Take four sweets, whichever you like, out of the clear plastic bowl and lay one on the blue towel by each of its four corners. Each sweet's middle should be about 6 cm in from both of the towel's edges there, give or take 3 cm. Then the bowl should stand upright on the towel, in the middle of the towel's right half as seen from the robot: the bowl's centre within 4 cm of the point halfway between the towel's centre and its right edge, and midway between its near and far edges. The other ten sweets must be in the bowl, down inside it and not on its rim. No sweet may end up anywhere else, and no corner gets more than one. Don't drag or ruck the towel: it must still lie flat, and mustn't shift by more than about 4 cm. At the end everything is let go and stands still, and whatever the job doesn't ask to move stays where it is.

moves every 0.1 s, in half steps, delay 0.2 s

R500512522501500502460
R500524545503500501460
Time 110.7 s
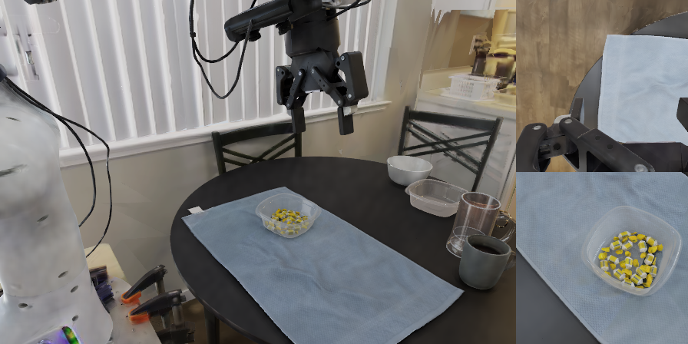C523 R523540372515598484441522578088e401459343

R502548589503502503460
R503568625506502504460
R502586651506504504460
R504594661507504506469
R506598662507504506478
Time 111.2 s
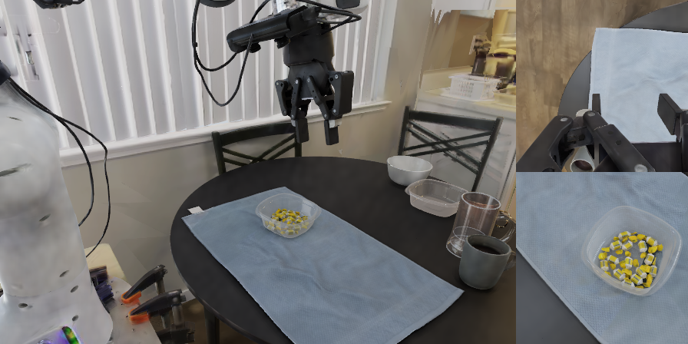C523 R523546383514598485440520578054e405458346

R509596664507504508487
R513594664507506508500
R516594665508506510500
R516596665508506510500
R517598667508506510500
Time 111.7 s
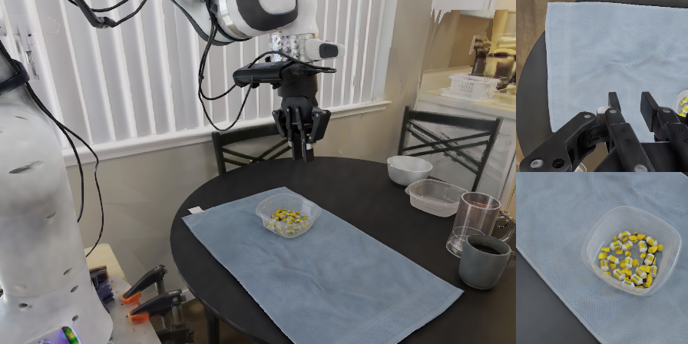C523 R522564412511599489440516578027e421456357

R518600666508506510500
R517602667507506508500
R517606667507506508500
R516608665507506508500
R516610665508506510500
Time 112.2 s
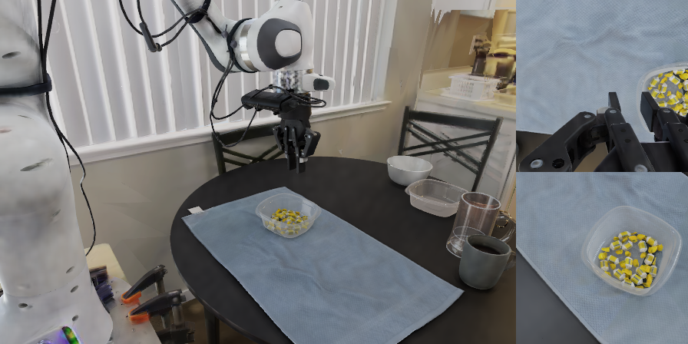C523 R522582440507600493440510580027e440461373

R517612663508506510500
R516604650507506508500
R517598635507506506500
R515576608507506506500
R516558586507506506500
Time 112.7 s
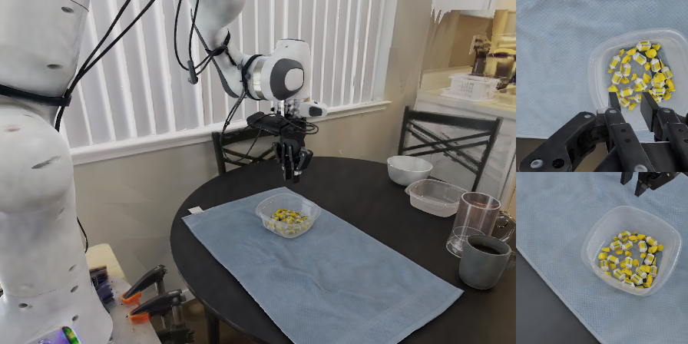C523 R522602467503600497441504581027e456473390

R513532557506506504500
R512512536503506503500
R508502521
R503496514
R500496511
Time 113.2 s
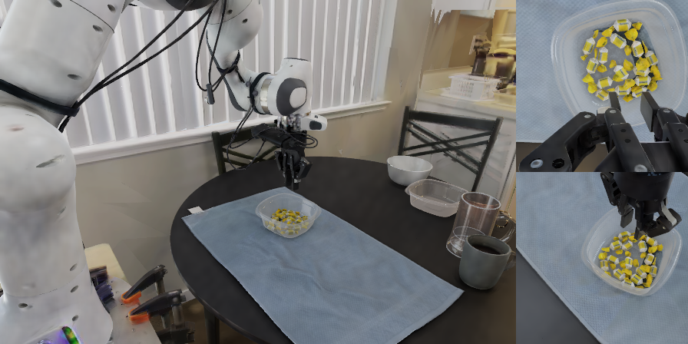C523 R524611478501600499442501581027e462482399

R497496510
R497498508
R497500503
hold
hold
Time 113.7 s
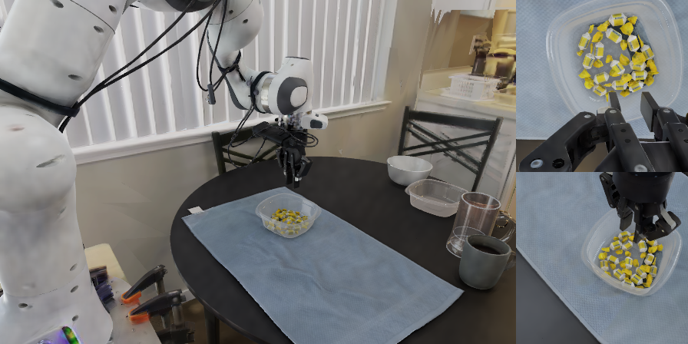C523 R524611480500600500443500582027e463483399

hold
hold
hold
hold
R500516496500474500495
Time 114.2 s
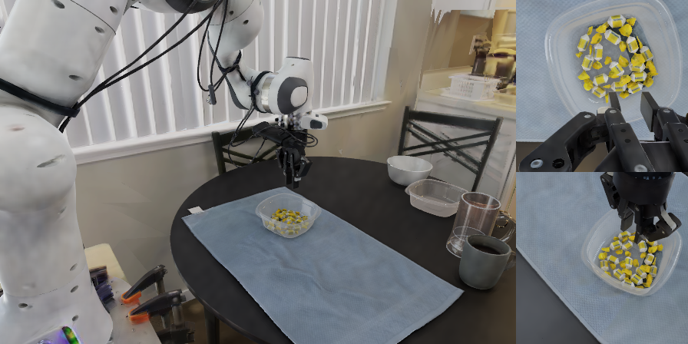C523 R524611480500600500444500583027e463483399

R500534494500450500495
R499564492502420499495
R502588489501400497500
R507602491503398497500
R509604495506402498500
